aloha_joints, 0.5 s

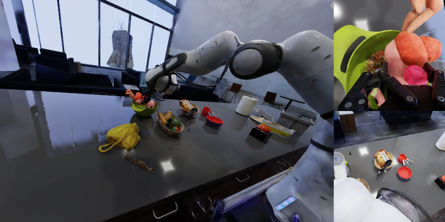R joints 36 56 -16 -76 36 163 99, 795 337 112, 49 25 -84, 87 -23 44, 63. Camera -10 592 425, 79 -47 -40, -41 -88 22
[0.633, 0.978, -0.288, -1.332, 0.635, 2.840, 1.727, 0.75]

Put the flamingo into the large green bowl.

[0.592, 1.040, -0.224, -1.313, 0.661, 2.930, 1.669, 0.29]
